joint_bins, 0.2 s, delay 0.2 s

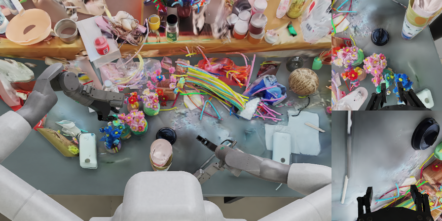R joints 67 63 -113 -121 -41 21 31, 356 -153 85, 48 30 -82, 40 76 51, 72. L joints -118 54 131 -92 -51 7 -65, 411 193 261, -9 -49 -87, -98 18 0, 22. Camera 21 5 1315, 36 0 -93, 1 -100 0

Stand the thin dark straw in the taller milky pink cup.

129 105 129 137 159 143 158 255 128 128 128 128 128 128 128 77
